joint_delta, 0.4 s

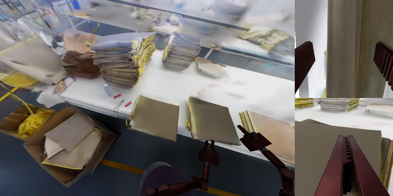R joints 129 -52 -74 -103 79 41 -38, 674 -454 173, 91 35 -23, 36 -93 0, 0. L joints 38 112 -12 -60 86 55 -7, 536 -228 82, 92 -40 -1, -1 -1 -100, 60. Base. Camera 456 361 817, 50 -3 -87, 11 -99 9

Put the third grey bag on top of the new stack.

L446523510550460500475499 B500500500
